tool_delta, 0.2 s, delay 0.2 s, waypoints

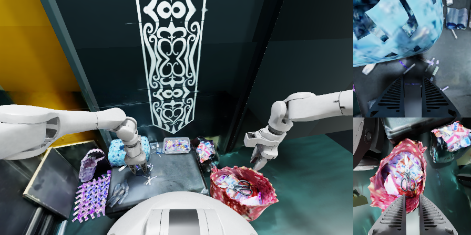R 394 630 413, 0 100 0, 13 0 99, 33. L -205 742 442, 0 100 0, 100 0 4, 46. Base. Camera 972, 0 62 78, 100 0 0

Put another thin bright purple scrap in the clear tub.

R500500501500500500502 L498499502499500500502 B500500501
